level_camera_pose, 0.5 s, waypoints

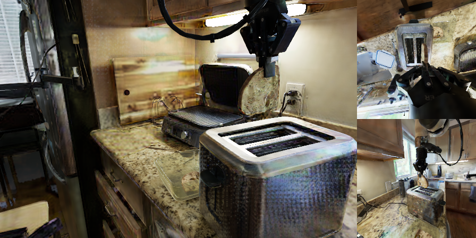R 168 42 436, 11 99 3, -32 1 95, 8. Camera 361, -1 30 96, 100 3 0
R542510359511599503468501595008

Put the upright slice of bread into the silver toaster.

R545525358508600503463500593008
